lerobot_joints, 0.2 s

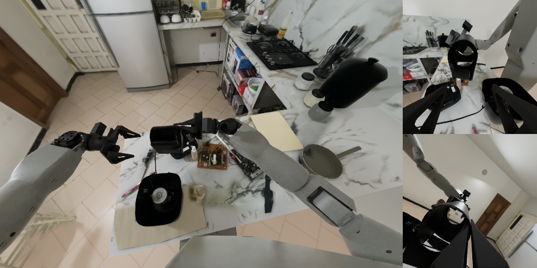R joints -30 -26 50 99 -26 26 44, 465 156 339, -17 95 25, 83 0 56, 4. L joints -17 63 6 -103 54 -4 80, 415 321 280, 1 -99 -13, -100 -2 2, 89. Torso joints -39. Base. Head 0 56. Camera 161 62 734, 56 1 -83, 1 -100 0
{"right_j1.pos": -30.2, "right_j2.pos": -25.6, "right_j3.pos": 50.2, "right_j4.pos": 99.0, "right_j5.pos": -25.6, "right_j6.pos": 26.5, "right_j7.pos": 43.8, "right_grip.pos": 5, "left_j1.pos": -17.0, "left_j2.pos": 62.7, "left_j3.pos": 5.9, "left_j4.pos": -102.9, "left_j5.pos": 53.8, "left_j6.pos": -3.6, "left_j7.pos": 79.7, "left_grip.pos": 99, "t1.pos": -39.2, "forward.pos": 0.0, "left.pos": 0.0, "turn_left.pos": 0.0, "pan.pos": 0.0, "tilt.pos": 56.1}

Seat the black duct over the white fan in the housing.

{"right_j1.pos": -28.6, "right_j2.pos": -24.9, "right_j3.pos": 49.4, "right_j4.pos": 98.7, "right_j5.pos": -26.5, "right_j6.pos": 28.9, "right_j7.pos": 43.0, "right_grip.pos": 0, "left_j1.pos": -11.0, "left_j2.pos": 59.8, "left_j3.pos": -0.3, "left_j4.pos": -101.3, "left_j5.pos": 56.1, "left_j6.pos": -4.6, "left_j7.pos": 79.7, "left_grip.pos": 99, "t1.pos": -39.2, "forward.pos": 0.0, "left.pos": 0.0, "turn_left.pos": 0.0, "pan.pos": 0.0, "tilt.pos": 56.1}
